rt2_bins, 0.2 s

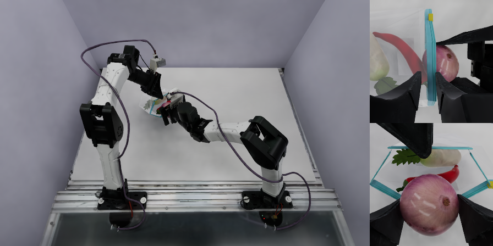R 384 116 127, 77 58 -27, 60 -80 1, 75. L 424 152 185, 12 -73 -68, -73 -53 44, 22. Camera -117 43 856, 50 0 -86, -1 -100 0

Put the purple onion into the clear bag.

0 131 131 125 128 128 127 55 128 128 128 128 128 128 207
